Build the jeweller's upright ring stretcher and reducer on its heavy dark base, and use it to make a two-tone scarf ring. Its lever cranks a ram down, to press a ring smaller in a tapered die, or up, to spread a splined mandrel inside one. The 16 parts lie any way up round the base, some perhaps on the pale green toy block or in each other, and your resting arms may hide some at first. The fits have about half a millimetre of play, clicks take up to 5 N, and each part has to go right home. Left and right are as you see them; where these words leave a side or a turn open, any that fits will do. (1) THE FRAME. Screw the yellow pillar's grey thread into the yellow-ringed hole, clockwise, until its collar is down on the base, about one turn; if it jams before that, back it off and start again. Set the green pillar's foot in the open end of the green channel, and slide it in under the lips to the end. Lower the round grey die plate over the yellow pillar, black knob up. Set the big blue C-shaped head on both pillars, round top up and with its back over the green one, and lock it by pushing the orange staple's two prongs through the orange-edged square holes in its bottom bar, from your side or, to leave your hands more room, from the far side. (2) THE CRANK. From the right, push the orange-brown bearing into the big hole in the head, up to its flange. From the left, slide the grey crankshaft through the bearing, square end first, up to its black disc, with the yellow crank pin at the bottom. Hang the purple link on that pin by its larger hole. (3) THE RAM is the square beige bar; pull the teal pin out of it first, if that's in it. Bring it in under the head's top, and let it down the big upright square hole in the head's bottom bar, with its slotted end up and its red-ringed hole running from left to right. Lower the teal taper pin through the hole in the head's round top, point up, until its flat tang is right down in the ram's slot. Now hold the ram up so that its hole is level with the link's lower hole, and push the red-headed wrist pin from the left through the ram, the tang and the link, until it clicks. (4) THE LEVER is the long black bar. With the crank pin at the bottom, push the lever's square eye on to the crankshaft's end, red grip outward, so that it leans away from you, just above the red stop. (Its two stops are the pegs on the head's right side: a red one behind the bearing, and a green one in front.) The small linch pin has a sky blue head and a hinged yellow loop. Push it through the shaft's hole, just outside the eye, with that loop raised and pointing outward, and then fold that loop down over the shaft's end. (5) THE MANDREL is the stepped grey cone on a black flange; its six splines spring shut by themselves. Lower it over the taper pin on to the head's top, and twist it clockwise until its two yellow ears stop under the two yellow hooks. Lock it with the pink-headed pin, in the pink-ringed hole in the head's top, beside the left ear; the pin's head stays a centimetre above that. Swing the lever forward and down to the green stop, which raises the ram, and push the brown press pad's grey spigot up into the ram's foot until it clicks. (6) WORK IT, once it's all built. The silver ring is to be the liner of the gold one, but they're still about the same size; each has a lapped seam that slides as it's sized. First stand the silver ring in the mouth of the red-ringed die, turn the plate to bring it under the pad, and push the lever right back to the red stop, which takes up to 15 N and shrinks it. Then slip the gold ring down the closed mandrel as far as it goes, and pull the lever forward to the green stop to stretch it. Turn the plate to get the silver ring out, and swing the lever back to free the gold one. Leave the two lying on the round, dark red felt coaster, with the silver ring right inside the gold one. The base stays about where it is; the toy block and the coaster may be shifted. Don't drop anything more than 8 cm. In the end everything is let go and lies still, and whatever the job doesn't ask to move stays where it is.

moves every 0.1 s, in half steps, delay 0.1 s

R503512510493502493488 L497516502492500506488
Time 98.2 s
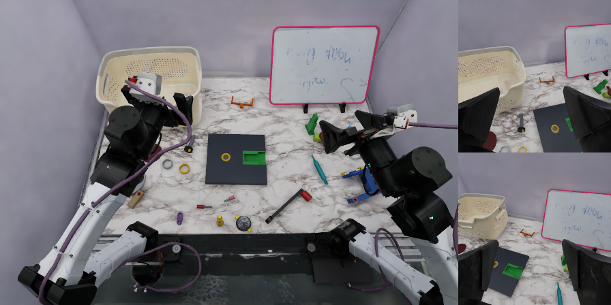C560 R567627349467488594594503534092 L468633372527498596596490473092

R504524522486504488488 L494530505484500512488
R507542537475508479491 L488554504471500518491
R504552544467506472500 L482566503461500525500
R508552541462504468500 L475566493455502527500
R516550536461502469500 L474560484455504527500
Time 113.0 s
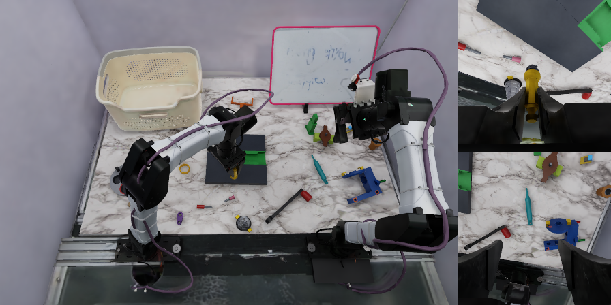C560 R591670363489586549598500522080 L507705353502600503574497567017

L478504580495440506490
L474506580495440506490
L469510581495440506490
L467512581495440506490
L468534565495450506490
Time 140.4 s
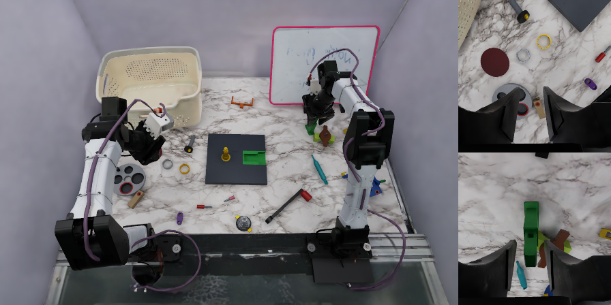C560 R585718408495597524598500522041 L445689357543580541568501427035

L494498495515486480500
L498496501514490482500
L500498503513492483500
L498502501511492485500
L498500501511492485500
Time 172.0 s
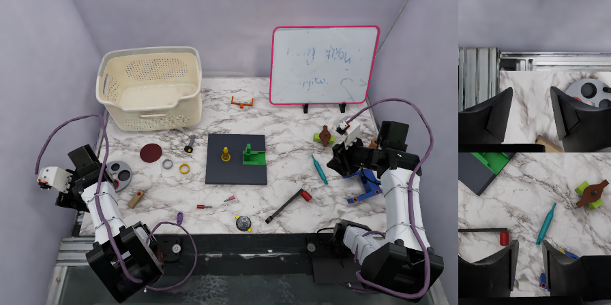C560 R584691354451567556575500566034 L385705324422562499496498600055

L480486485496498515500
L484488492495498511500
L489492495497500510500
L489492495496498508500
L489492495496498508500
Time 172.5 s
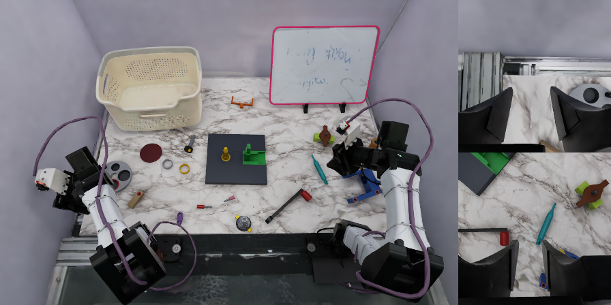C560 R584691354451567556575500566034 L383704323420560498496498600055

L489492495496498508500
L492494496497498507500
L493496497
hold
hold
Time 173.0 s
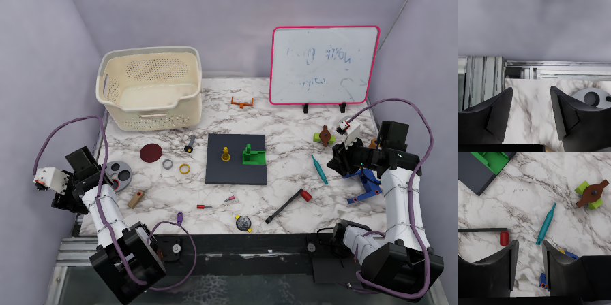C560 R584691354451567556575500566034 L382703323418557496495499600055

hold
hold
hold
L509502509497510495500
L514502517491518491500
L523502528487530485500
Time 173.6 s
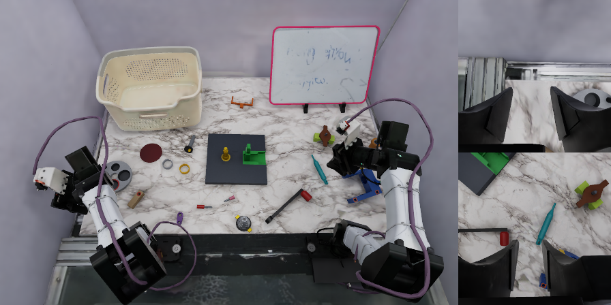C560 R584691354451567556575500566034 L382702322418557496496501600055

L532502538482540478500
L540500545479548474500
L542492551480552472500
L543488553481554474500
L547488548481554474500
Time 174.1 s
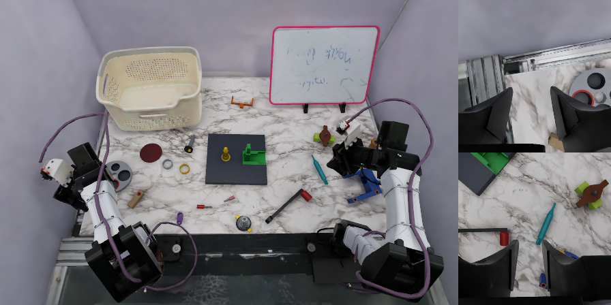C560 R584691354451567556575500566034 L386704327425566505518513597055

L548488547481556474500
L550486545480556472500
L553486543481556474500
L556486544481558474500
L558486540483558473500
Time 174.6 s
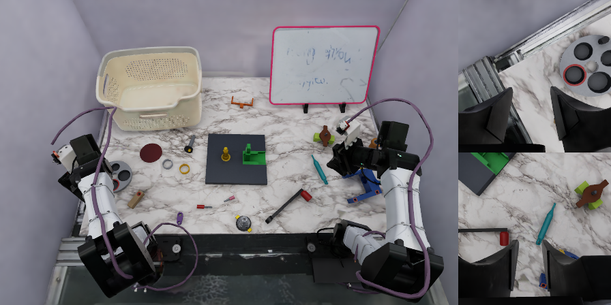C560 R584691354451567556575500566034 L393704334437576516547521586055

L557484538483558473500
L556482536483558473500
L557482535484558474500
L554482535484558474500
L553484533486558473500
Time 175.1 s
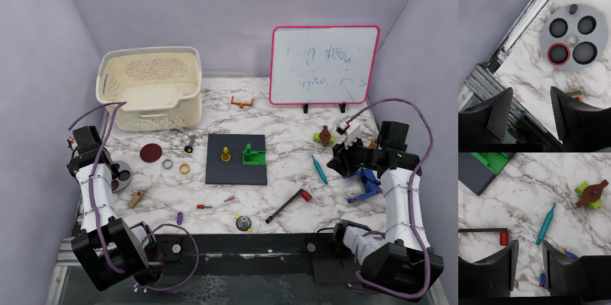C560 R584691354451567556575500566034 L400703339453585524573523565055

L544484535485558472500
L538484536486558471500
L524488540485558469500
L511492543487558468500
L494498543490556465500
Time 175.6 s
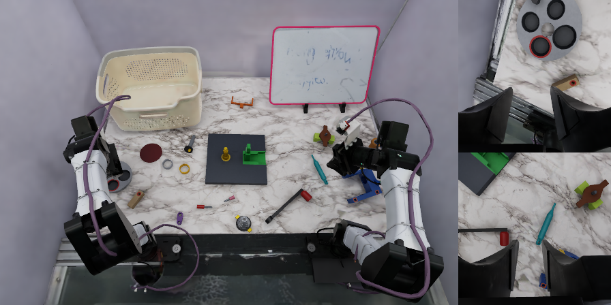C560 R584691354451567556575500566034 L403702344471593524591518537055

L484502546493558463500
L488524548498552467500
L493538549503544470500
L505544545507536475500
L508538546512526482500
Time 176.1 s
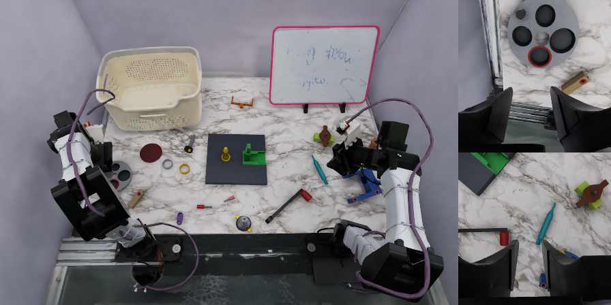C560 R584691354451567556575500566034 L397710349492598520599505514055

L511532543513516488500
L514532537512510489500
L519526526509508489500
L522524524506508488500
L522520524507506490500
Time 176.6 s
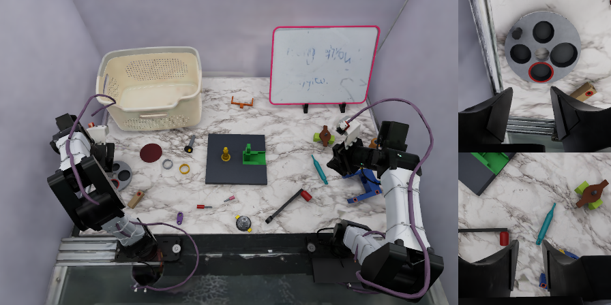C560 R584691354451567556575500566034 L396715353493597523599505509055

L524522522506506488500
L524524520506506488500
L524524520505506487500
L526522519506504488500
L526518519506504488500
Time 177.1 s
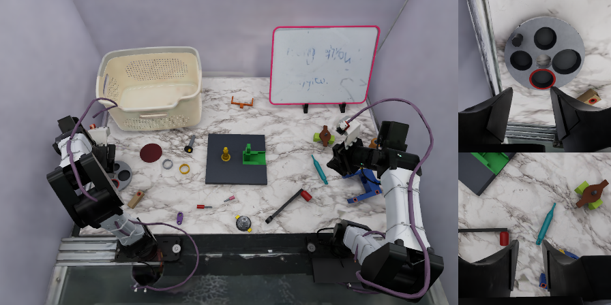C560 R584691354451567556575500566034 L395719354493597523599505509055

L526514516506504488500
L526508516503504488500
L526506516503504488500
L528504515503504488500
L527502513503504488500
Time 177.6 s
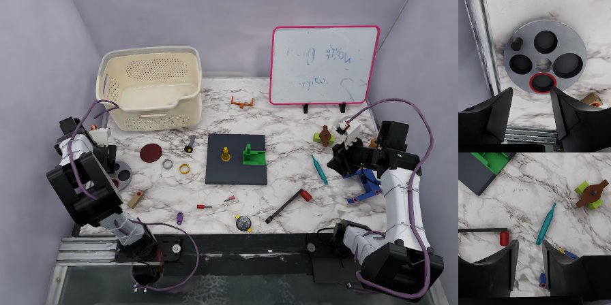C560 R584691354451567556575500566034 L395720354493597524599505509055

L527500513503504488500
L523500511503504488500
L517500507503502490500
L511498505503500493500
L506496501
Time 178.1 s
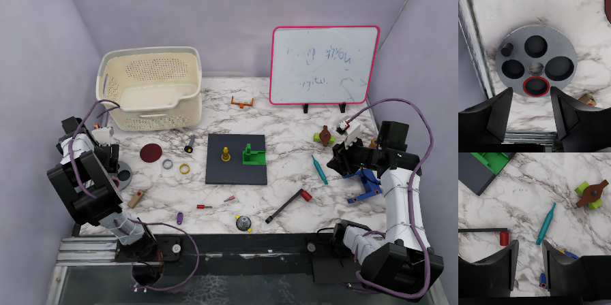C560 R584691354451567556575500566034 L398721356498597526600500507055

L502496499
hold
L497496500
L498496501
L497496502
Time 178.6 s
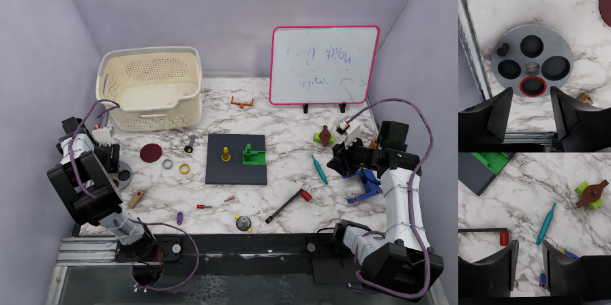C560 R584691354451567556575500566034 L399721355500597526600498507055

L497496502
L495496503
L497496502
L495496503
L496512508
L497526512
L497530512
L495538513500502503500
L497538510
L497538507
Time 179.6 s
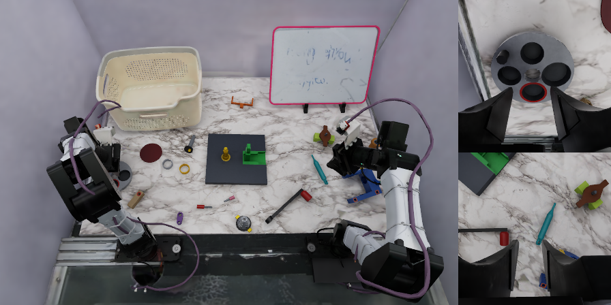C560 R584691354451567556575500566034 L398724358500597526600499506055

L498538504
L499536498
L501538494
L501540492
L503540490
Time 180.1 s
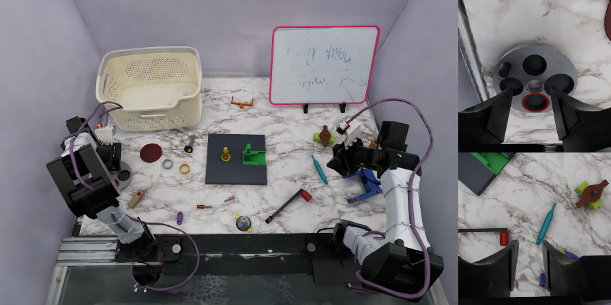C560 R584691354451567556575500566034 L398726360499596528600499506055

L503536490
L503528488
L503524488
L504522485
L504522485
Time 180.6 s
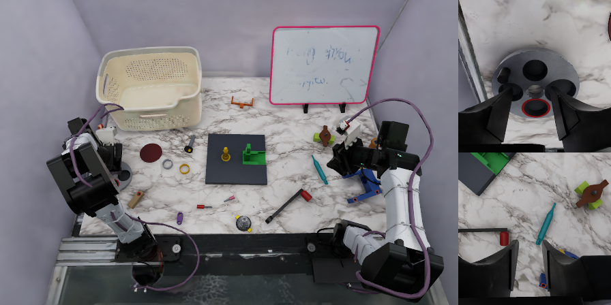C560 R584691354451567556575500566034 L398728361499596528600499506055

L504522485
L505520487
L501512492
L499506498
hold
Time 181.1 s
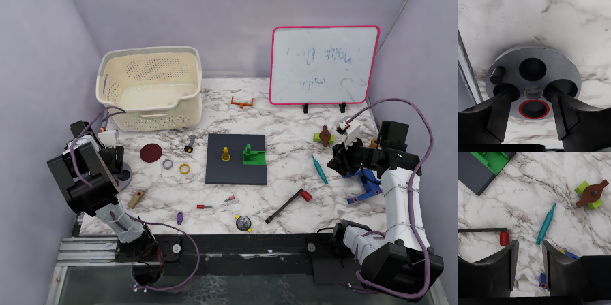C560 R584691354451567556575500566034 L398730359499597526600499506055

L500502500500500503460
L500502500500500503460
L497502500500500503460
L499504498500500500462
L499504498500502500462
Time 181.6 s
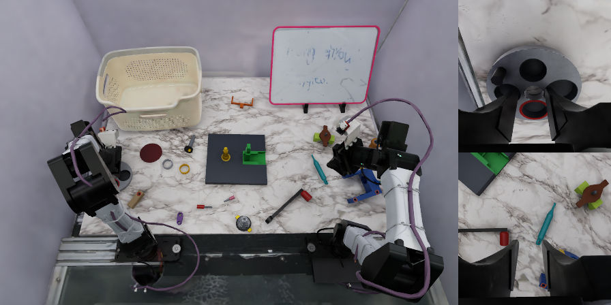C560 R584691354451567556575500566034 L398730359499597526600500506040

L499504498500502500462
L499504498
hold
hold
L499504498
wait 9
L499482498
L498460497
L498460497
L497460500
L497460502
L498462504
L496462508
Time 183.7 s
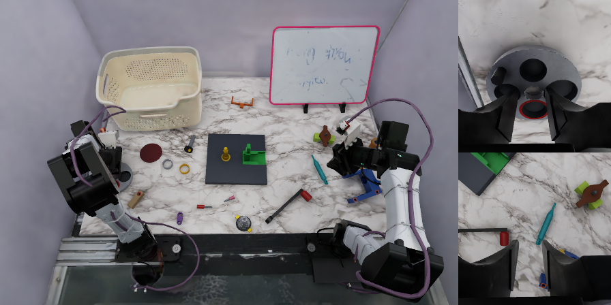C560 R584691354451567556575500566034 L400730357501597522600498507039

L492468513508502504490
L491478514508502504490
L493492510
L498502504
L500506503
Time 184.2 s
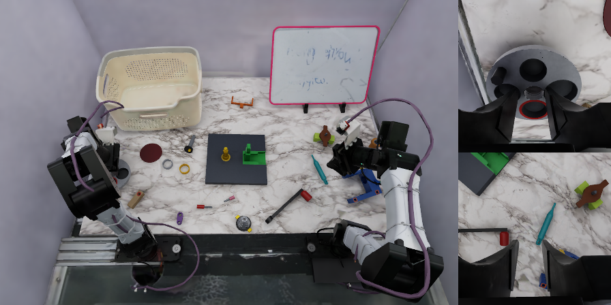C560 R584691354451567556575500566034 L398725359499597525600500505039

L500506503
L500506503
L500506503
L500506503
L500506503
L500506503
L501504502
L500504500
L502506499
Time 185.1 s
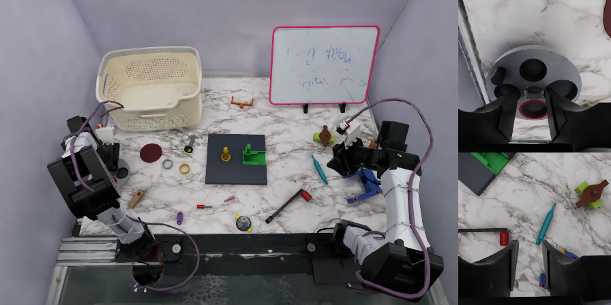C560 R584691354451567556575500566034 L398725359498596526600501505039

L502506499
L503504498
L502504496
L502502496
L502502496
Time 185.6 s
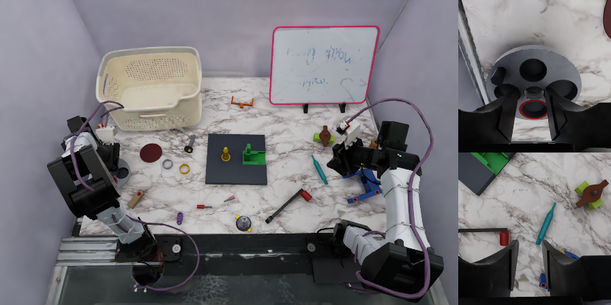C560 R584691354451567556575500566034 L398725359499596526600500505039

L507478510
L513454525497502500490
L528414542497506500490
L535380556497508500490
L543384543497506500490
L544406517492502499490
L544432493487498495490
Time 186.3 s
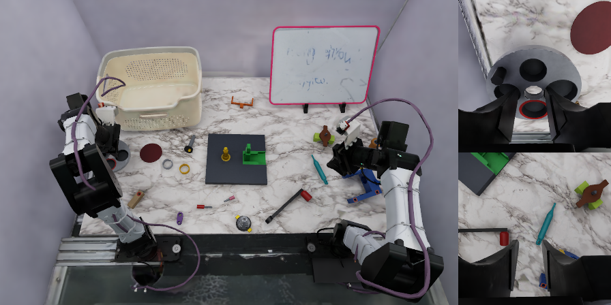C560 R584691354451567556575500566034 L402707372499595532600502497039

L543438484484498494490
L545444497487500499490
L551452513491502501490
L560464518491504501490
L563470519490504500490
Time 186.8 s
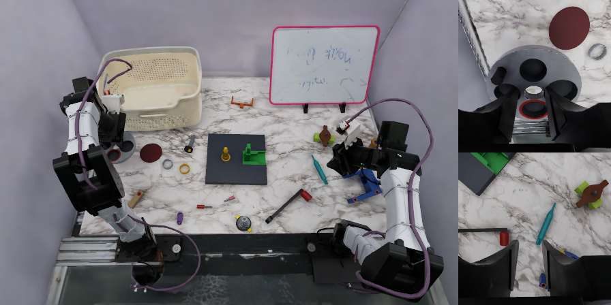C560 R584691354451567556575500566034 L412698374502596527600499493039

L560476518491502501490
L558480520494502502490
L561484520495502503490
L562486522495502503490
L562486522495502503490
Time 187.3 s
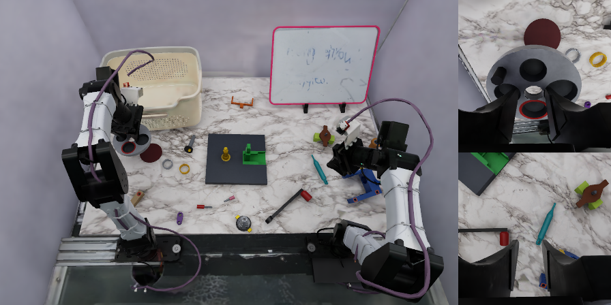C560 R584691354451567556575500566034 L424696380506597525599498486039

L564486521496502505490
L564488518496502505490
L565488515496502505490
L572488515498502504490
L578486513499504506490
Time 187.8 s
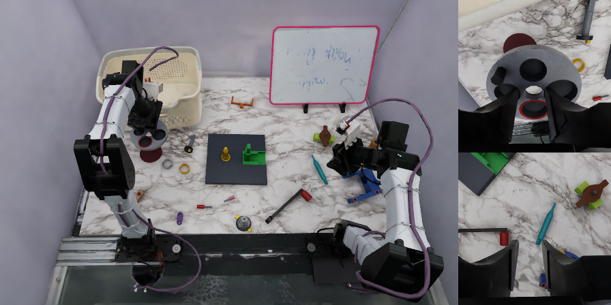C560 R584691354451567556575500566034 L438696385507597523598497479039

L584486511499504506490
L562486507
L560486504499500506490
L563488502499500506490
L574486501499502506490
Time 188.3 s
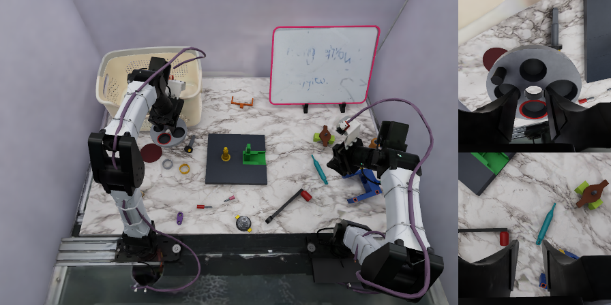C560 R584691354451567556575500566034 L453696387509597522596497473039

L560488501
L568488495500502503490
L566488492501500504490
L575486491501502504490
L559486492
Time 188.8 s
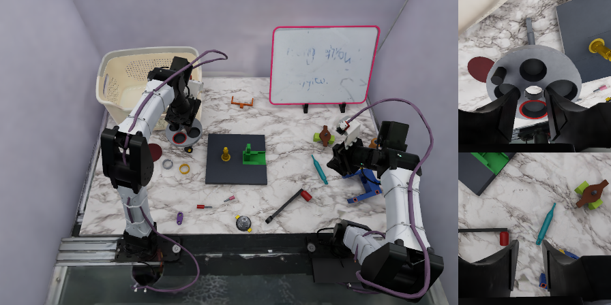C560 R584691354451567556575500566034 L468696387510597522594498467039

L565488488501502504490
L566488485501500504490
L574488484501502504490
L557488486
L564490479502502503490
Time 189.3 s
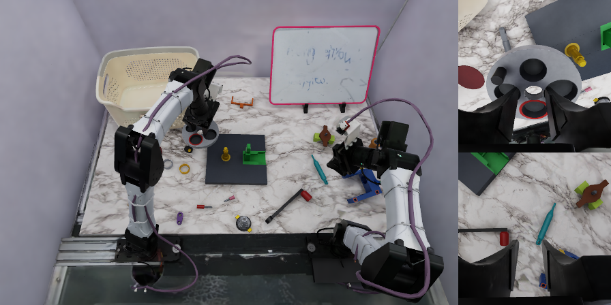C560 R584691354451567556575500566034 L484697385512597521592497461039

L563490475503500505490
L575490474503502505490
L556488482
L549506482
L534520483502498503490
